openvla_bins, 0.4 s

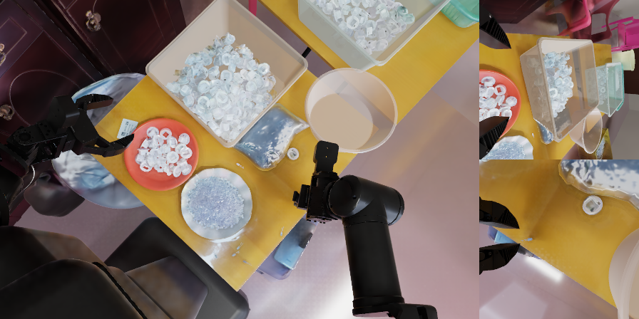R 175 114 1013, 0 18 98, 98 18 -3, 22. L -261 -97 910, 68 -32 66, 53 83 -14, 94. Camera 1071, 0 -18 -98

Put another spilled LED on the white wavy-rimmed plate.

130 126 132 128 128 128 62 128 128 128 128 128 128 255
